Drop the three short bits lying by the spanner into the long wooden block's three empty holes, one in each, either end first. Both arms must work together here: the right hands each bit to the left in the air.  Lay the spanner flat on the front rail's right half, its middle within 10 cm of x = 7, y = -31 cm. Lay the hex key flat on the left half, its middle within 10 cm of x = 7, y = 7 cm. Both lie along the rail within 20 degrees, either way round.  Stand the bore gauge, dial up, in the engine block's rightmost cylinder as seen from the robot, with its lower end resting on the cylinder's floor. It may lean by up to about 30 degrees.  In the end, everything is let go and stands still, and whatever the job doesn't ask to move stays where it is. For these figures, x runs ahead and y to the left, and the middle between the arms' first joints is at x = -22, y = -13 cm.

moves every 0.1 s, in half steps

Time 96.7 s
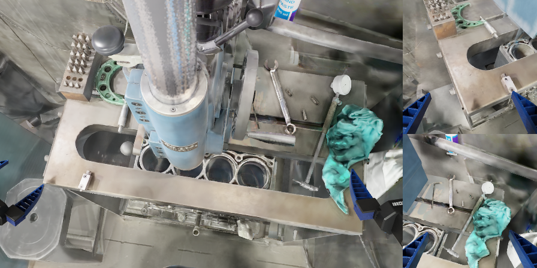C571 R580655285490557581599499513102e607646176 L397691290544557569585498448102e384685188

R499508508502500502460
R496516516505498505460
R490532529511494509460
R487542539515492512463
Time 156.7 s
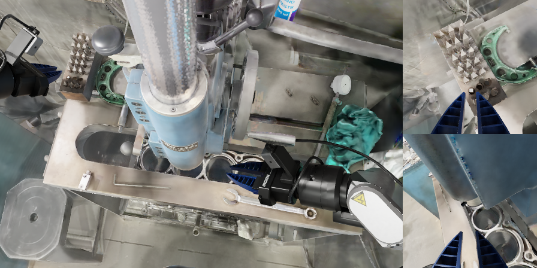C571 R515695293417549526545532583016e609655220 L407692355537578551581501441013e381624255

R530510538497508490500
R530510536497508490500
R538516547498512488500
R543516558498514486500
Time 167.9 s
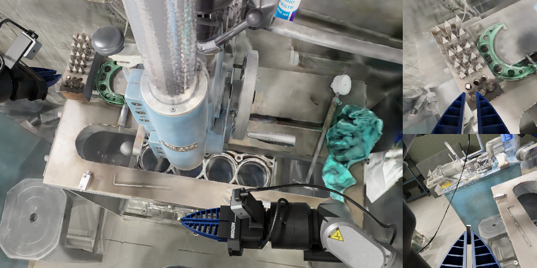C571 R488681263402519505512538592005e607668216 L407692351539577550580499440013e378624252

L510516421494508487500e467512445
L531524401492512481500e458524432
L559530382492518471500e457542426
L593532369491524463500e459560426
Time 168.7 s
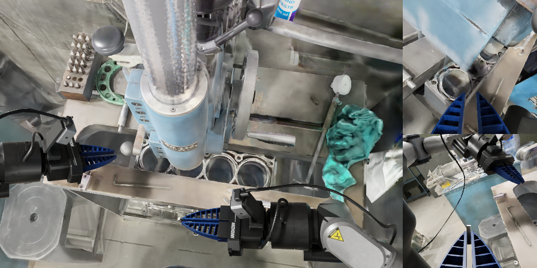C571 R488681263402519505512538592005e607668216 L445698303583551521544462419013e366648228

L680430347509552445500e509610491
L653418354510550449500e518600502
L617418370509542459500e521584509
L580432395510534469500e519562510
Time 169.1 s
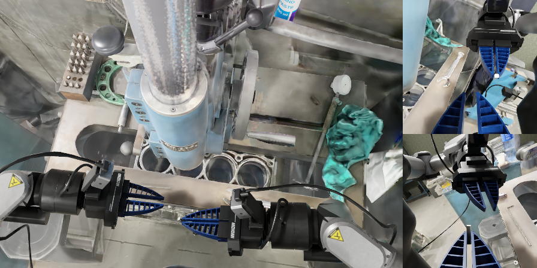C571 R488681263402519505512538592005e607668216 L479682270598515489495460408013e369669228

L544458435506520481500e513536508
L517482476503508492500e505514505
L502496496
hold
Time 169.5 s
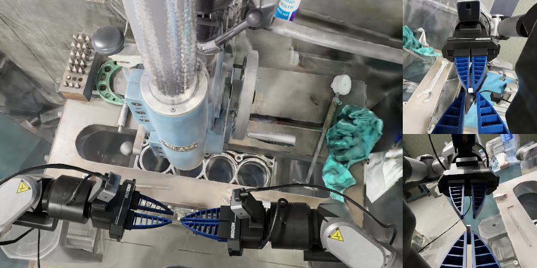C571 R488681263402519505512538592005e607668216 L483678265598510483487463408013e370673229

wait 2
L504502499
L510502497
L517502496
L519502496
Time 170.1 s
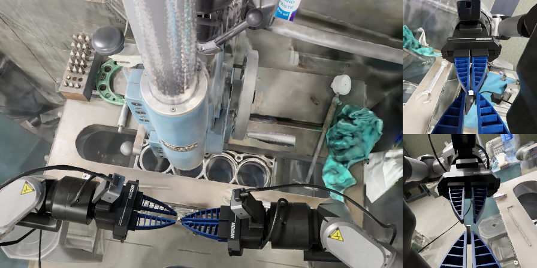C571 R488681263402519505512538592005e607668216 L485679264598510483488463408013e370674230

L517502496
L514502498
L508500499500500500486
L502498498500500500486
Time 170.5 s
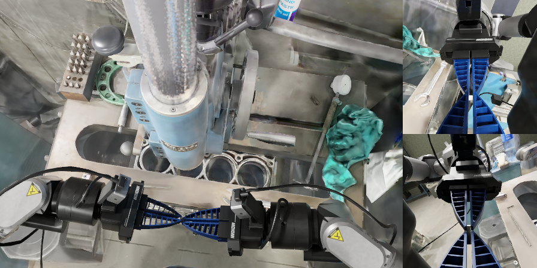C571 R488681263402519505512537592005e607668216 L487679264598510483487463408005e371674231

L500500500500500500495
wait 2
R500500500500500500514
R500500500500500500512
R500500500500500500508
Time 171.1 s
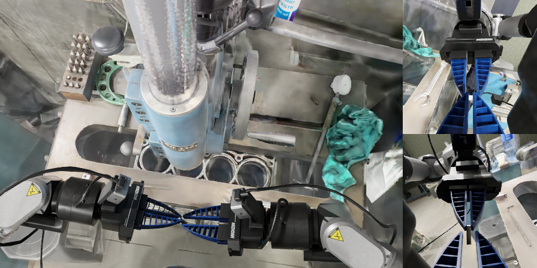C571 R488681263402519505512537592016e607668216 L487679264598510483487463408005e371674231

hold
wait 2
L496496501
L494492503
L491492505
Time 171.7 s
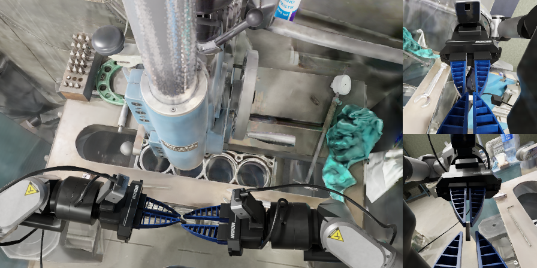C571 R488681263402519505512537592016e607668216 L486678264598510482487463408005e371674231

L491496505
L491496505
L494496503
L494496503
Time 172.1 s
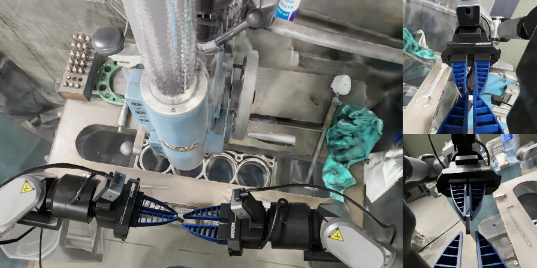C571 R488681263402519505512537592016e607668216 L485676265598510482487463408005e370673231

L494496503
L494498503
L494498503
L494498503
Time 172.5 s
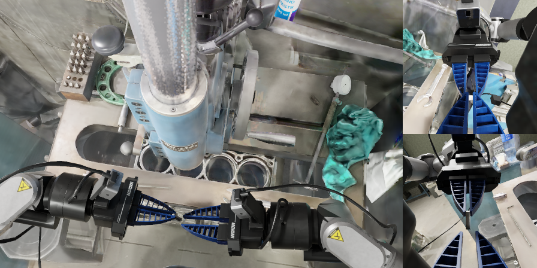C571 R488681263402519505512537592016e607668216 L484675266598510482487463408005e370673231

L494498503
L494498503
L494496503
L494496503
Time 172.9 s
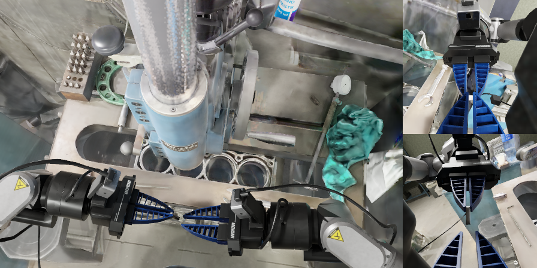C571 R488681263402519505512537592016e607668216 L483674266598510482487463408005e370672231

L494498503
L494498503
L494498501
hold
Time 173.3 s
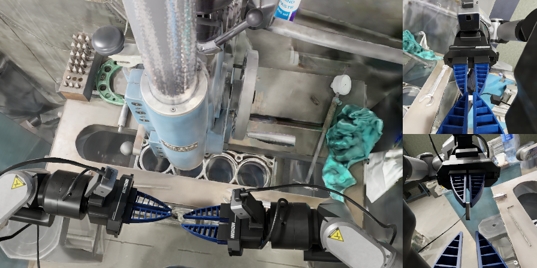C571 R488681263402519505512537592016e607668216 L482674267598510483487463408005e370671230

hold
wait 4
L492508513498496504495e498494498
L469528551494484513495e491474493
L436556595493468527495e483446488
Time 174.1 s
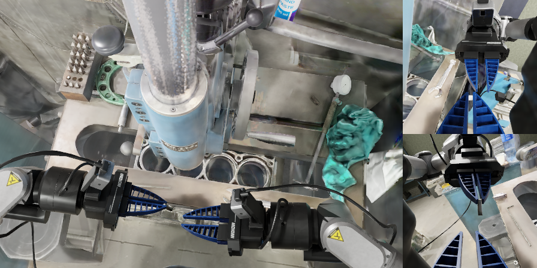C571 R488681263402519505512537592016e607668216 L477678274598516490497460408005e368667229

L397578632491456539495e480420485
L358584652492448549495e483402492
L327576662493446556495e491388505
L309556659497448558495e503382523
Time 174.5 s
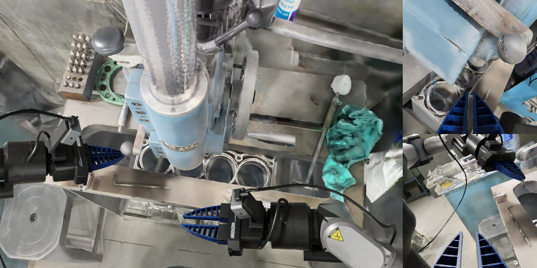C571 R488681263402519505512537592016e607668216 L452692301587545518538460416005e366650228

L313532656501452559495e517386540
L336510647503460555495e529400558
L370494639506470547495e539420571
L407488627507476537495e545442578
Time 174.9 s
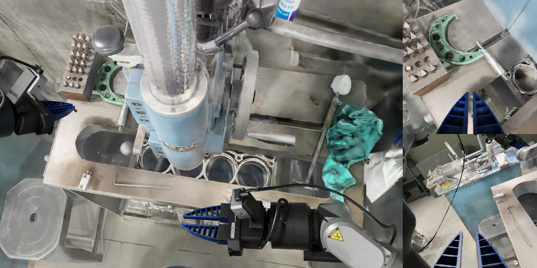C571 R488681263402519505512537592016e607668216 L418695332555572542572484433005e371629239

L445492614508482529495e545464576
L472496593507490523495e540482567
L492500567504494515495e532494552
L497504540503496506495e518500531
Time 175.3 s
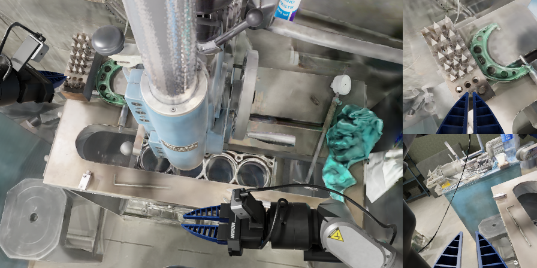C571 R488681263402519505512537592016e607668216 L411693352538578550580499440005e379624253

L498502516e506500513
L498500504
hold
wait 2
L501500504
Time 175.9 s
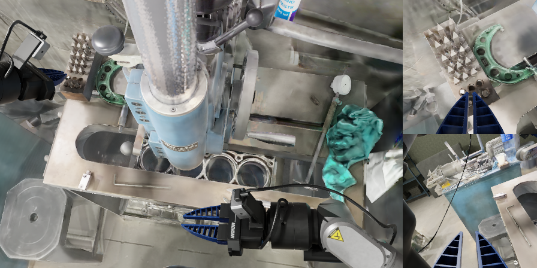C571 R488681263402519505512537592016e607668216 L410694353538578550580500440005e380624254

L503502504
L503504504
L503504504
L501504504
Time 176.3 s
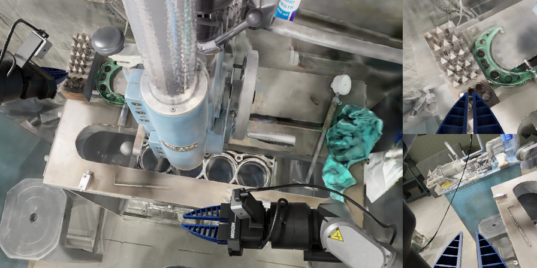C571 R488681263402519505512537592016e607668216 L411694354538578551580500440005e381624255

L501504504
L501504504
L501506504
L501506504
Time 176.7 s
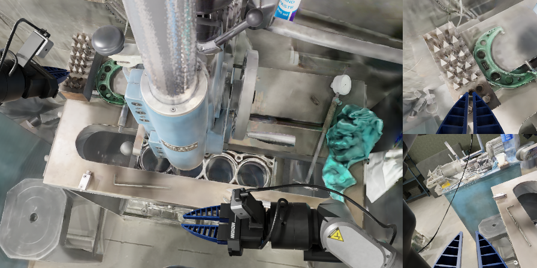C571 R488681263402519505512537592016e607668216 L412695355538578551580500440005e381624256

L503506504
L501504504
L502504502
L502506502
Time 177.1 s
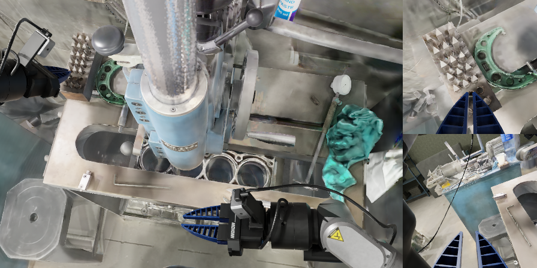C571 R488681263402519505512537592016e607668216 L412695356538578551580500440005e382624257

L501508504
L502508502
L500506502
L502506502
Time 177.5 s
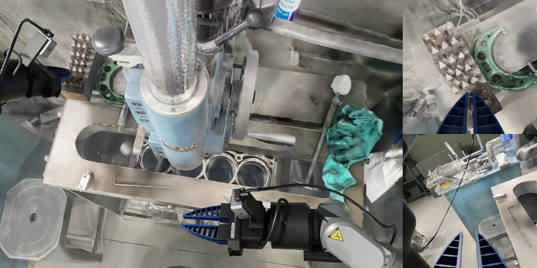C571 R488681263402519505512537592016e607668216 L413696357538578551580500440005e382624258

L502508502
L500508502
L498508500
L500506500
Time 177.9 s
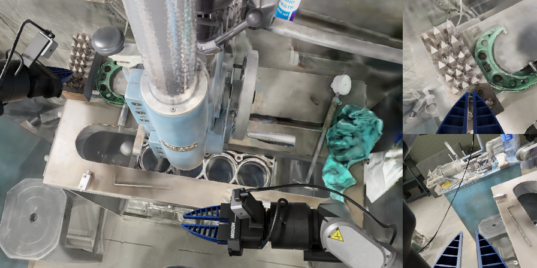C571 R488681263402519505512537592016e607668216 L413698357538578551580500440005e382625258

L500506500
L500508500
L500510500
L500508500
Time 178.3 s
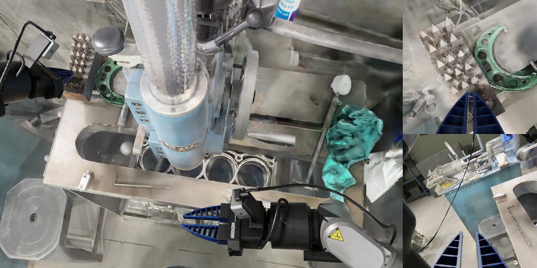C571 R488681263402519505512537592016e607668216 L413699357538578551580500440005e382625259

L500506498
L500508498
L500510500
L500506500
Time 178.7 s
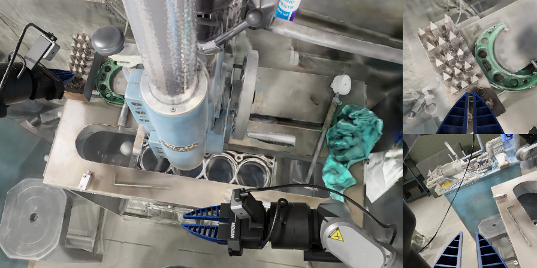C571 R488681263402519505512537592016e607668216 L413700357538578551580500440005e382625259

L500504500
L500506500
L500510500
L500510498
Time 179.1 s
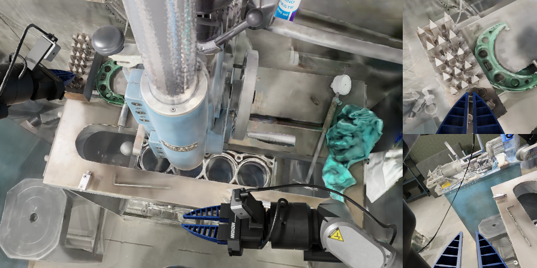C571 R488681263402519505512537592016e607668216 L413701357538578551580500440005e383626259

L500508498
L500504500
hold
hold
